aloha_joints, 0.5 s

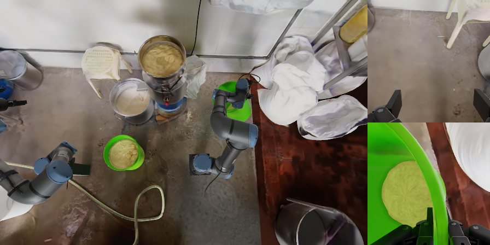R joints -107 -112 -108 -40 70 -1, 508 -915 362, 6 -37 -93, -33 -88 34, 12. L joints -44 -54 -111 -84 71 40, 374 595 696, 47 2 -88, 3 -100 0, 88. Camera -100 -391 1772, 28 -1 -96, -3 -100 1
[-0.773, -0.937, -1.930, -1.467, 1.241, 0.694, 1.00, -1.871, -1.955, -1.886, -0.694, 1.229, -0.022, 0.14]

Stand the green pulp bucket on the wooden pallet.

[-0.773, -0.937, -1.930, -1.467, 1.241, 0.694, 1.00, -1.900, -1.922, -1.918, -0.669, 1.232, -0.052, 0.00]
